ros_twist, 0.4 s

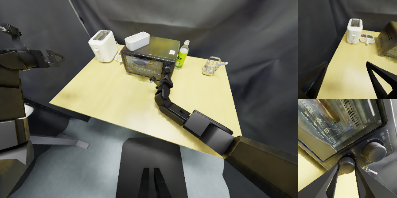R 628 -99 79, 96 -28 0, -16 -53 83, 38. L 598 493 247, 87 -2 -50, -2 -100 0, 99. Base. Camera 218 22 500, 50 0 -87, 0 -100 0

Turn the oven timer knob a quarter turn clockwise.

right_twist: {linear: {x: -0.004, y: 0.002, z: 0.000}, angular: {x: 2.04, y: -0.62, z: -0.01}}
right_gripper: {position: 0.033}
left_twist: {linear: {x: 0.000, y: 0.000, z: 0.000}, angular: {x: 0.00, y: 0.00, z: 0.00}}
left_gripper: {position: 0.100}
cmd_vel: {linear: {x: 0.000, y: 0.000}, angular: {z: 0.000}}
